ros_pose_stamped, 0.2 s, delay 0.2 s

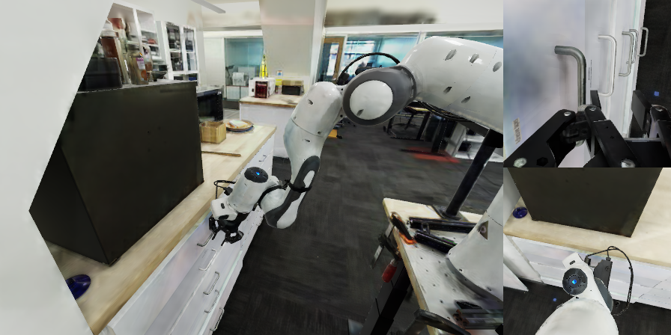R 706 -37 -131, 41 -1 -91, -91 2 -41, 37. Camera 420 471 469, 27 -85 -45, -95 -32 3
pose: {position: {x: 0.7056, y: -0.0373, z: -0.1306}, orientation: {x: -0.685, y: 0.698, z: -0.148, w: 0.147}}
gripper: {position: 0.0372}

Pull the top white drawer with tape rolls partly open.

pose: {position: {x: 0.7067, y: -0.0370, z: -0.1308}, orientation: {x: -0.684, y: 0.698, z: -0.151, w: 0.150}}
gripper: {position: 0.0380}
